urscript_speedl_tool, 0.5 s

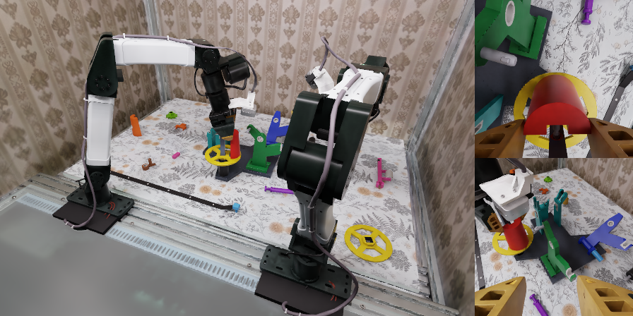R 166 322 662, -57 45 69, 77 -1 64, 39. L -23 426 734, 26 96 -4, -6 -2 -100, 47. Camera 598, 0 58 82, 100 0 0

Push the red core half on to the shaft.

speedl(in_tool([0.000, 0.000, 0.000, 0.00, 0.00, 0.00]), a=5) # right
rq_move(146) # right
speedl(in_tool([-0.014, -0.001, -0.009, 0.02, 0.00, -0.02]), a=5) # left
rq_move(250) # left
